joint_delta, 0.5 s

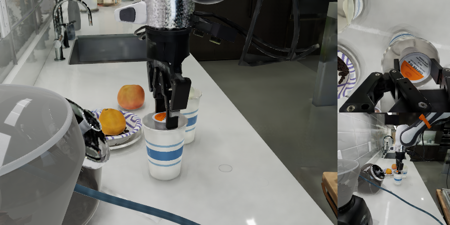R joints -42 0 27 -136 3 137 -43, 482 -124 122, 2 3 -100, -44 90 2, 49. Camera 450 498 413, 4 -91 -41, -100 -4 0

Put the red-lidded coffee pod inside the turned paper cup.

R501513500490475532519465
